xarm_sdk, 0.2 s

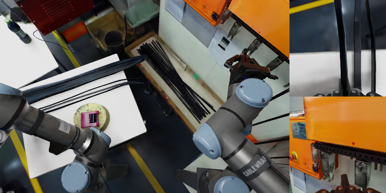R 498 -316 513, 97 -24 -11, -24 -97 0, 0. L 277 820 27, -6 13 -99, 90 44 0, 7. Camera 78 6 1071, 36 6 -93, 8 -100 -4
right.set_servo_cartesian([498.1, -316.1, 513.2, -178.4, -83.8, -15.5])
right.set_gripper_position(0)
left.set_servo_cartesian([276.6, 819.9, 26.8, 179.7, -8.1, 116.1])
left.set_gripper_position(63)

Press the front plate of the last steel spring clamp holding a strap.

right.set_servo_cartesian([497.8, -316.1, 513.1, -178.5, -83.7, -15.4])
left.set_servo_cartesian([276.8, 818.9, 27.9, 180.1, -8.3, 116.1])
left.set_gripper_position(438)
